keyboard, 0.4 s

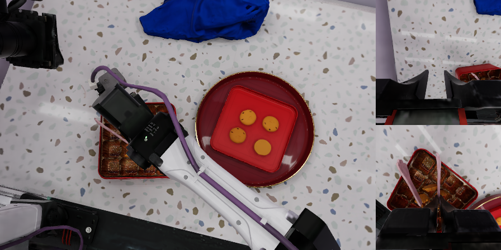R -108 654 139, -33 85 41, 79 1 61, 5. L -290 567 273, 7 87 49, 99 -1 -13, 39. Camera 735, 1 98 21, 100 -1 0

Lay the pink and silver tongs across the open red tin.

R> x5
